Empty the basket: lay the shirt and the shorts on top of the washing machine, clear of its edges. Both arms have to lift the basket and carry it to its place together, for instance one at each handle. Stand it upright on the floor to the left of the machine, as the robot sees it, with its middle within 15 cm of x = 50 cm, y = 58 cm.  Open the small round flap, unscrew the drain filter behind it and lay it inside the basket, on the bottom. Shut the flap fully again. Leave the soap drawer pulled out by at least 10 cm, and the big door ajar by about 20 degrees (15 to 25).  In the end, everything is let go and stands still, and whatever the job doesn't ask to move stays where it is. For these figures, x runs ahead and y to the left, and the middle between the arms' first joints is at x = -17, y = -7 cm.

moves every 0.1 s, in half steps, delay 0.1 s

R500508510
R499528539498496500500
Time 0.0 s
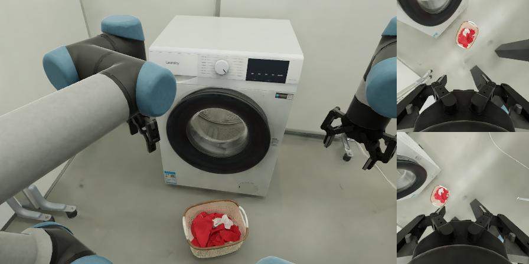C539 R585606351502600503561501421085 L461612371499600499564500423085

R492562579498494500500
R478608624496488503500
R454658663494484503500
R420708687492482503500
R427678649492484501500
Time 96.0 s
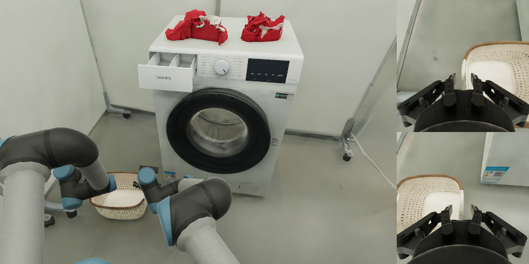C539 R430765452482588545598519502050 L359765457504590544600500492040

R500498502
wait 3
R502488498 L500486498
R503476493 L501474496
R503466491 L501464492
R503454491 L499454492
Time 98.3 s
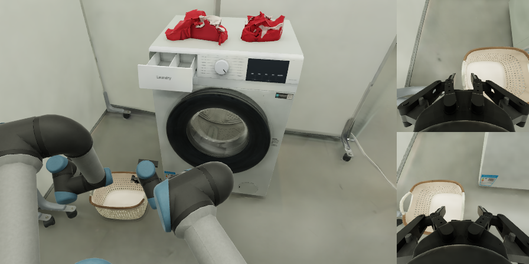C539 R431751448482587545598520502085 L358750453504590544600500492040

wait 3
R509506506
R534516520504502499500
R573534542510504498500
R622554565518508499500
R676576584524512498500
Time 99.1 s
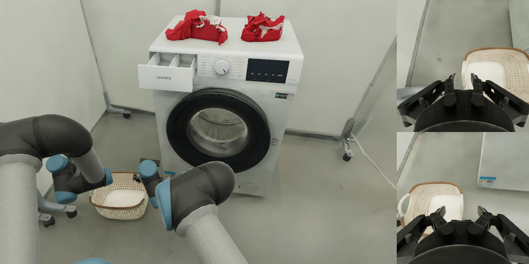C539 R434752451482586547598520502085 L358750453504590544600500492040

R726592593531516494500
R690578573526512495500
R724586569529514493500
R757592559533518490500
R711576541527514491500
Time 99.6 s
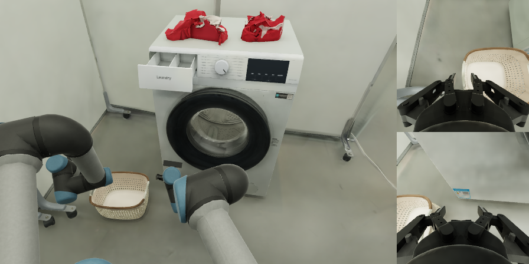C539 R459761463486580559598519498085 L358750454504590544600500492040

R748582533530518488500
R775584515534522486500
R725568506526518487500
R754570489530520484500
R767570468531522482500
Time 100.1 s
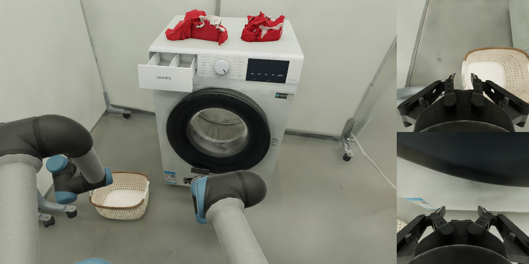C539 R499773470497568573599514491085 L358750453504590544600500492040

R714556468526518485500
R727556449527522481500
R726552433527522479500
R727548420527524479500
R714544413525524479500
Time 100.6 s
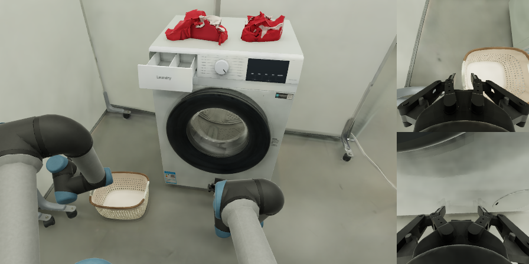C539 R534780466511556582598507483085 L358750453504590544600500492040

R680536417519520482500
R634528429514516485500
R586520448508510490500
R551516466505506493500
R526512477
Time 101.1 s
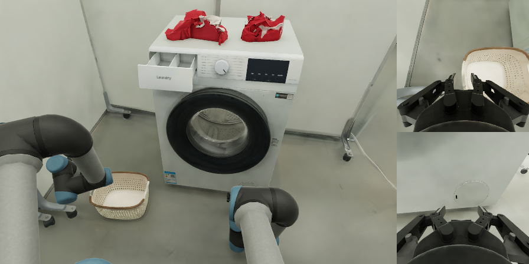C539 R558784456523546586596501474085 L358750453504590544600500492040

R514510485
R506508489
R504506491
R503506493
R501504496
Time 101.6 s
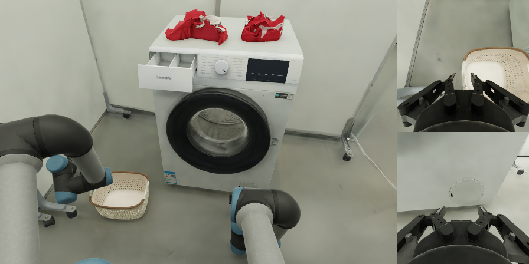C539 R561785455524545586596500473085 L358750453504590544600500492040

R500504498
hold
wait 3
R501496514
R502496524
R502494536
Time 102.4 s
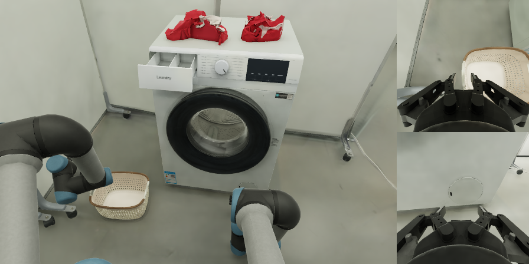C539 R561786454525545586596500473085 L358750453504590544600500492040

R504492542
R504492546
R506494546
R506496544
R508496543
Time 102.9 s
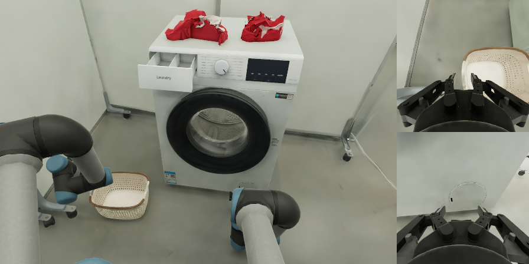C539 R562785460525545586596500473085 L358750453504590544600500492040

R506498531
R504500522
R502500514
R501500506
R514500501
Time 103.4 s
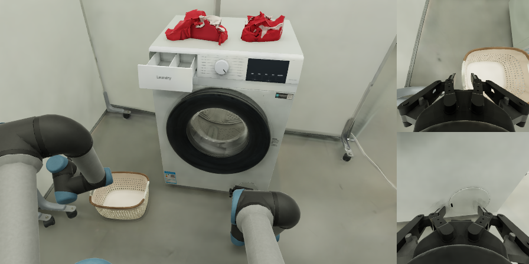C539 R562784465524545586596500473085 L358750453504590544600500492040

R526498499
R528498497
R526498497
R520498498
R513496502
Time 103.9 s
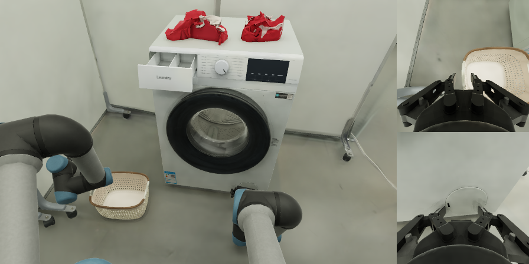C539 R564785464524545586596500473085 L358750453504590544600500492040

R511496502
R511496502
R511496502
R510496490
R512496477
R512496467
R513496459
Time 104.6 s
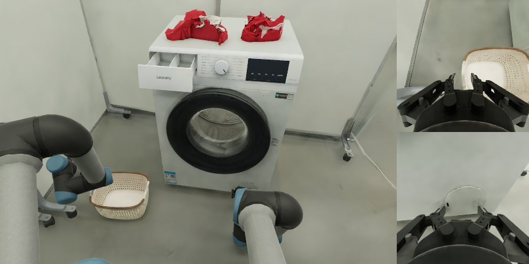C539 R564785464524545586596500473085 L358750453504590544600500492040

R514496455
R516496452
R518496452
R518494456
R525494459
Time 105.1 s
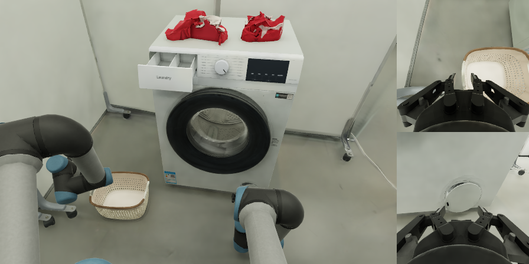C539 R564785456523545586597500474085 L358750453504590544600500492040

R529494460
R536494461
R540494460
R542494462
R546494461
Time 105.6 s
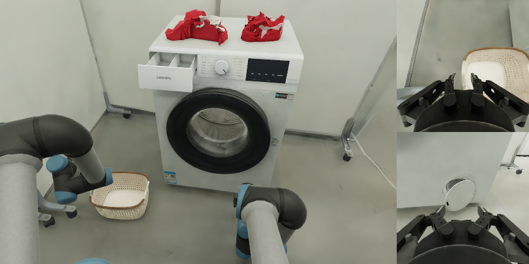C539 R566785450523546586597500474085 L358750453504590544600500492040

R546492463
R543488468
R544486474
R545484480
R547484481
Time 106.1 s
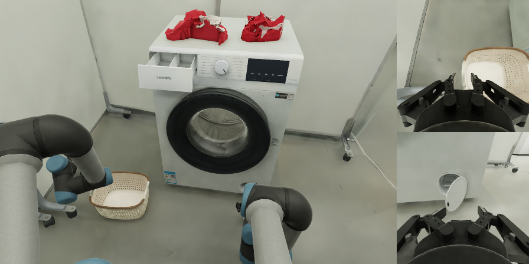C539 R571786443524546585596500473085 L358750453504590544600500492040

R550484483
R550482485
R550484485
R548484485
R544486486
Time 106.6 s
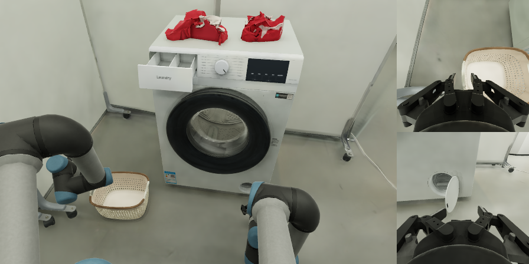C539 R577786439524546585596500473085 L358750453504590544600500492040

R545486490
R548486493
R550486495
R552488497
R553488499
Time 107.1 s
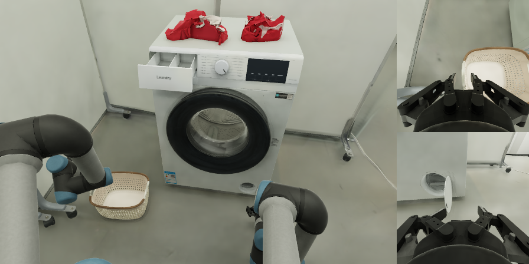C539 R584786436524546585596500473085 L358750453504590544600500492040

R553488499
R551488499
R549490499
R536490500
R525490502
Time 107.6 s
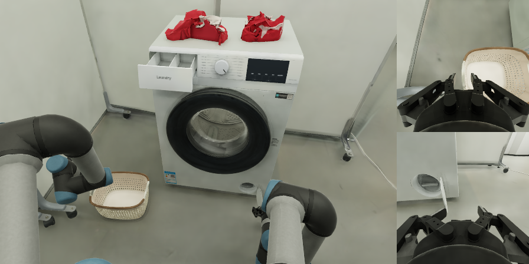C539 R592786435524546585596500473085 L358750453504590544600500492040

R513486496
R506482489
R501480484
R501478482
R499478482
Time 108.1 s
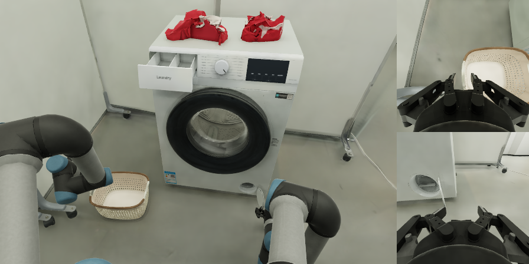C539 R594785434524546585596500473085 L358750453504590544600500492040

R499478484
R499478486
R500480488
R500480488
R500482490
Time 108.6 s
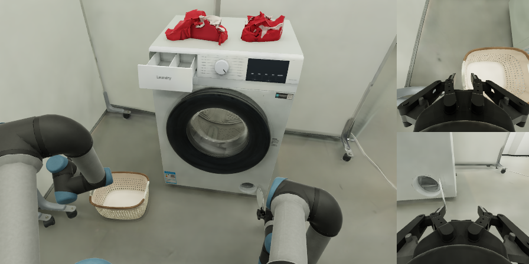C539 R593783431524546585596500473085 L358750453504590544600500492040

R500484490
R501484492
R501486492
R501486494
R501486496
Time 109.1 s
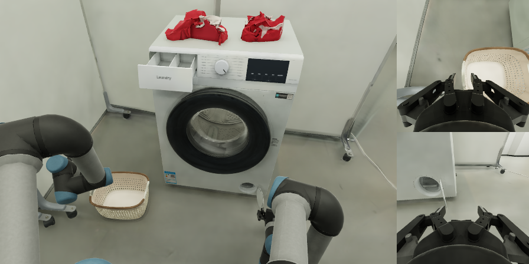C539 R593782429524546586596500473085 L358750453504590544600500492040

R501488496
R501488496
R499488496
R499488496
R500488498
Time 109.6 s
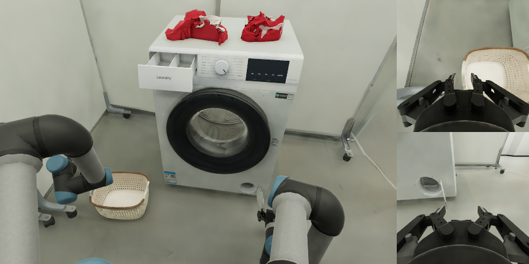C539 R593781427524546586596500473085 L358750453504590544600500492040

R502488498
R502488498
R501488496
R501488496
R502488498
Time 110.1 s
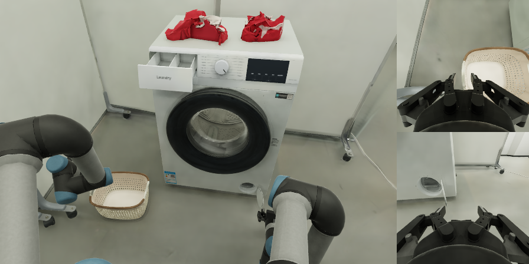C539 R593780426524546586596500473085 L358750453504590544600500492040

R502490500
R502490502
R500492502
R501492504
R501492504
